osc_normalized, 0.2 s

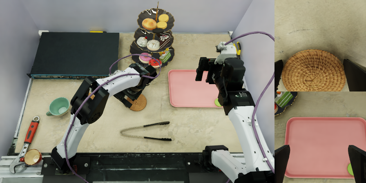R 331 -297 239, 90 -1 -44, -1 -100 0, 87. L 319 30 17, 23 35 -91, 83 -55 0, 88. Camera -147 16 954, 47 -2 -88, -2 -100 1

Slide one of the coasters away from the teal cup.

[0.000, 0.000, 0.000, 0.000, 0.000, 0.000, -0.99, 0.005, -0.061, 0.005, -0.001, -0.001, -0.022, -1.00]
